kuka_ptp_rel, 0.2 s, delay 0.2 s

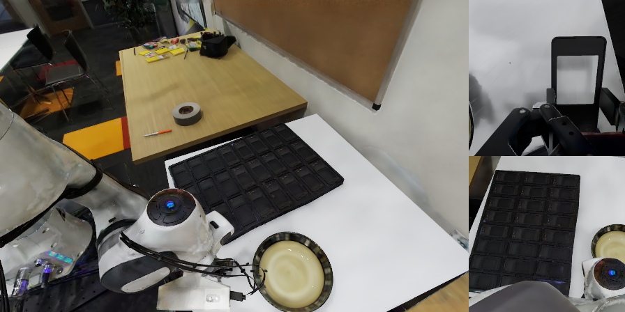R joints -69 27 16 -147 -51 170 -62, 293 -273 66, 0 0 -100, -83 55 0, 51. Camera 304 -496 696, 31 63 -71, 85 -52 -10

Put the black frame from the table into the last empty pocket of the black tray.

PTP_REL {A1 1.27, A2 0.07, A3 0.34, A4 -0.31, A5 1.72, A6 0.04, A7 -1.97}
GRIP(35.5)
